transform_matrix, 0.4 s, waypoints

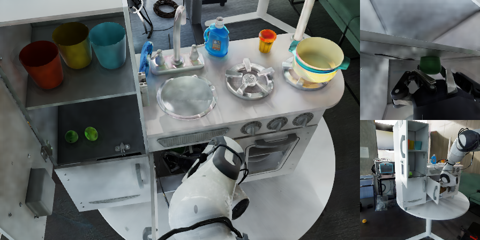R 717 -251 221, 93 9 -37, -10 100 1, 67. Camera 151 -1 1200, 54 -25 -81, -44 -90 -1
matrix: -0.364 -0.098 0.926 0.717 -0.029 0.995 0.094 -0.251 -0.931 0.008 -0.365 0.221; gripper: 0.067

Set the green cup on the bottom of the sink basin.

matrix: -0.461 -0.211 0.862 0.566 -0.098 0.977 0.187 -0.238 -0.882 0.002 -0.471 0.291; gripper: 0.027
